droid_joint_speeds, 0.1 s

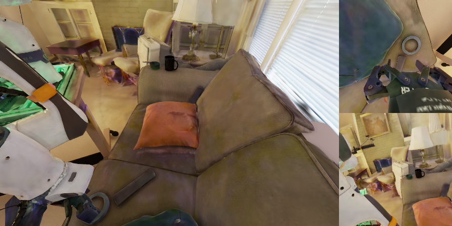R joints -84 62 7 -109 -8 174 -100, 154 -553 175, 9 -6 -99, -44 89 -10, 88. Camera 355 -744 685, 28 68 -68, 93 -37 1

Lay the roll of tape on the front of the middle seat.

[0.00, 0.00, 0.00, 0.00, 0.01, 0.00, -0.01, 0.00]
